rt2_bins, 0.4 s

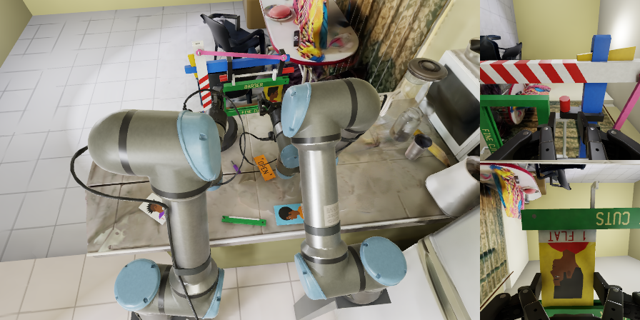R 650 -129 198, 100 8 1, -8 100 1, 73. L 571 68 297, 98 -18 -1, 1 -1 100, 34. Camera -155 49 945, 56 -3 -83, -9 -100 -3

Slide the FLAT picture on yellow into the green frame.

0 125 167 129 128 128 128 157 128 128 128 128 128 128 156
